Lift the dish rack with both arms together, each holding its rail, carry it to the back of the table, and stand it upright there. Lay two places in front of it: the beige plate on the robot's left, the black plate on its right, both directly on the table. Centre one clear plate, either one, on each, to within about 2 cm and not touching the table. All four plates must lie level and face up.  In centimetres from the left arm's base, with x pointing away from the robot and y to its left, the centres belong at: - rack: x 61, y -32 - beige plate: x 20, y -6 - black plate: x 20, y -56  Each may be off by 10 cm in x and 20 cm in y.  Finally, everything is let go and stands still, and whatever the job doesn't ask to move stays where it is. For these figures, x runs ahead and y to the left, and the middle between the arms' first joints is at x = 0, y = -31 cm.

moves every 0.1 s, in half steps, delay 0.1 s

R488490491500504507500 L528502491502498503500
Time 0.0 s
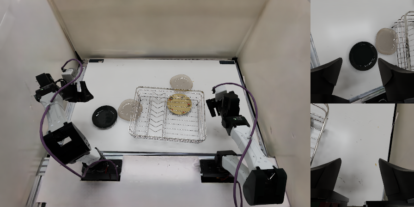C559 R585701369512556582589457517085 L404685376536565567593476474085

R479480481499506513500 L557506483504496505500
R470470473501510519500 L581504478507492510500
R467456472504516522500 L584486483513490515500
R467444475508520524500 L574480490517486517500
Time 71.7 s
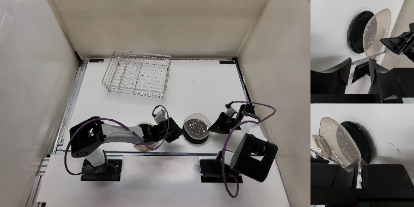C559 R569722342448575541577562485003 L528714334561563548563425520042

R487518482495500506498
R487516482494500505498
R487516479492500506498
R486516478492500506498
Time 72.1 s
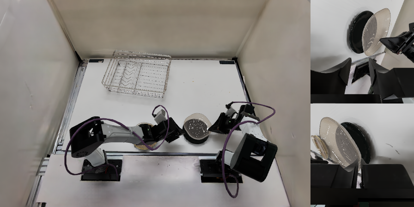C559 R569723342448575542578562486003 L528714334561563548563425520042

R487514479492500506498
R491508487494500505498
R495502494
R496500498
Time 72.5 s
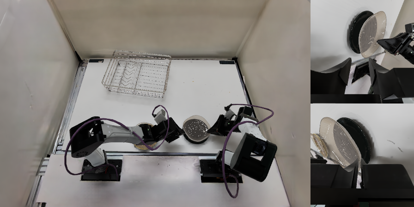C559 R568725340447575539576563484003 L528714334561563548563425520042

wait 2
R498514497
R496530498
R499532498
R501524504
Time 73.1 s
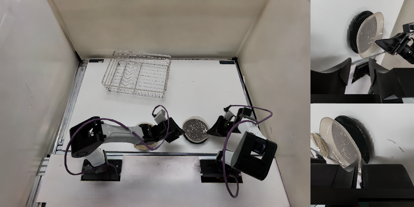C559 R567728338445575537575564482003 L528714334561563548563425520042

R504510512506500498498
R504504512508500497498
R502500509503500498514
R500500507503500498506
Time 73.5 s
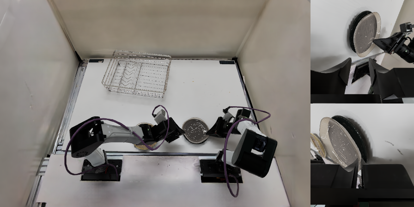C559 R567729339446575538575564483008 L528714334561563548563425520042

R500496507503500498507
R500494507
R501492504502502499509
R504490505502502499507
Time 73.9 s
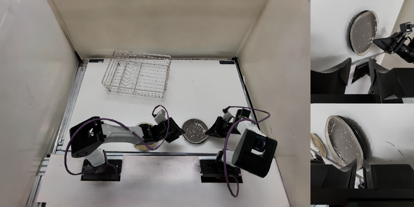C559 R567729339445574538575564483012 L528714334561563548563425520042

R511486504503500498508
R520486500
R528474497
R538462497501500494500
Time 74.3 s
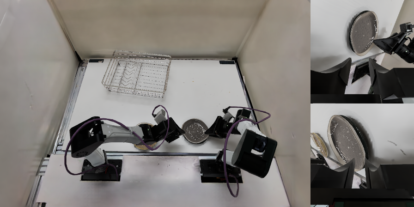C559 R568727338444573539573565482020 L528714334561563548563425520042

R538430502502498493513
R532406499502496493513
R524396495501494494519
R515400487499494496510
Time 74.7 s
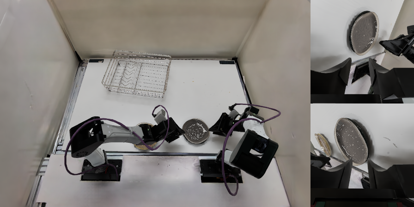C559 R573717340446573541575564483036 L528714334561563548563425520042

R506434481496496498507
R500462480494496499500
R498482484
R504486492
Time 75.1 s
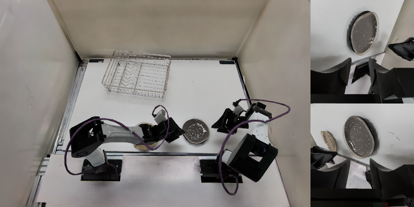C559 R573710338445574539574565483042 L528714334561563548563425520042

R507488500501498494500
R508488501502498493500
R510490503502498493500
R507494500504498495500
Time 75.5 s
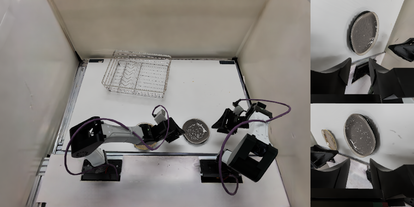C559 R573709339445574539575565484042 L528714334561563548563425520042

R506498498
R505502496
R503502498
hold
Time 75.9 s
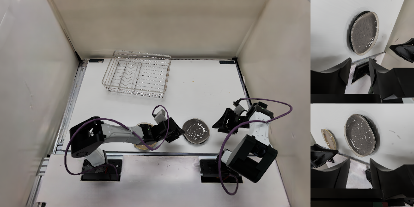C559 R573708338445574539575564485042 L528714334561563548563425520042

hold
hold
hold
hold
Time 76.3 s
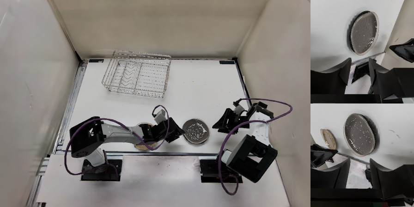C559 R573709338445574539576564485042 L528714334561563548563425520042

hold
hold
hold
hold
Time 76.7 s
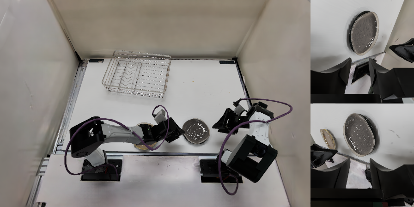C559 R573709338446574539576564485042 L528714334561563548563425520042

hold
hold
hold
hold
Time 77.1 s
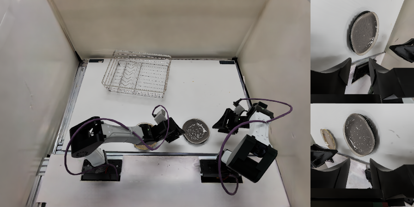C559 R573709338446574539576564485042 L528714334561563548563425520042

done
